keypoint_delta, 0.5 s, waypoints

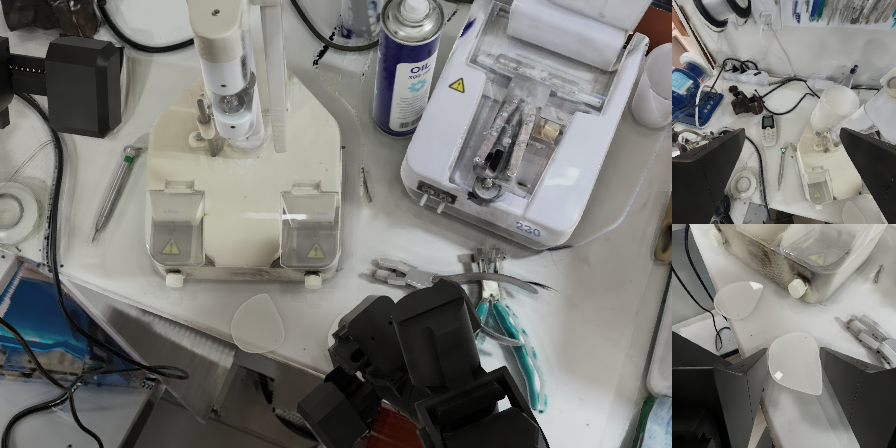R 19 809 202, -46 72 52, 75 0 66, 45. L -227 526 356, 14 63 76, 99 -2 -17, 86. Camera 823, 0 93 37, 100 0 0

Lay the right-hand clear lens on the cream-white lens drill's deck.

R457416518527492547536493515
